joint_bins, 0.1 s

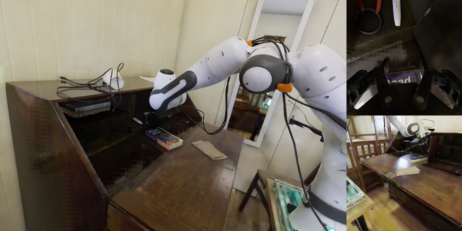R joints 9 50 -30 -86 16 152 4, 763 -239 49, 28 -30 -91, -41 -90 17, 64. Camera 341 583 428, 32 -89 -32, -91 -39 17

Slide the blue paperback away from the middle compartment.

127 131 129 130 128 129 128 186
